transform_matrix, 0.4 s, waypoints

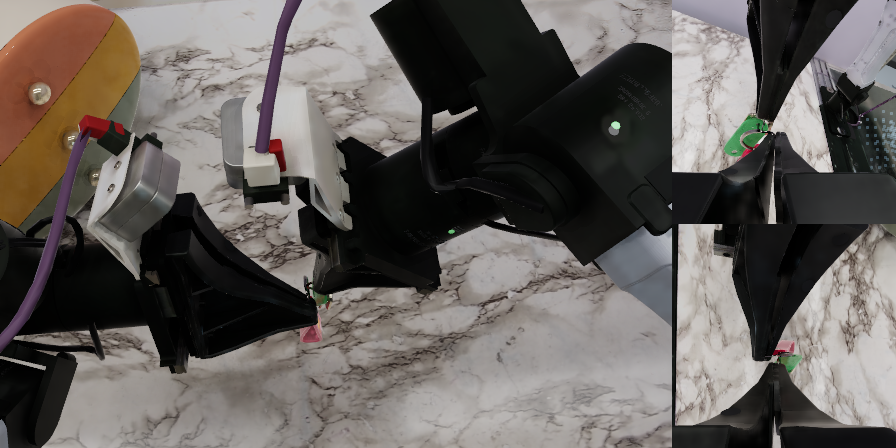R 311 1 260, -6 77 -63, 100 0 -8, 2. L 300 22 242, -2 -100 4, -91 4 41, 3. Camera 142 0 754, 38 -2 -92, -10 -99 -2
right matrix: 0.061 0.997 -0.056 0.311 0.635 0.004 0.773 0.001 0.770 -0.083 -0.632 0.260; gripper: 0.002
left matrix: 0.409 -0.912 -0.022 0.300 0.027 0.036 -0.999 0.022 0.912 0.408 0.040 0.242; gripper: 0.003

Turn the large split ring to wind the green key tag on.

right matrix: 0.058 0.996 -0.066 0.311 0.631 0.015 0.776 0.002 0.774 -0.087 -0.627 0.262; gripper: 0.000
left matrix: 0.118 -0.993 -0.028 0.293 0.026 0.032 -0.999 0.023 0.993 0.117 0.030 0.239; gripper: 0.000
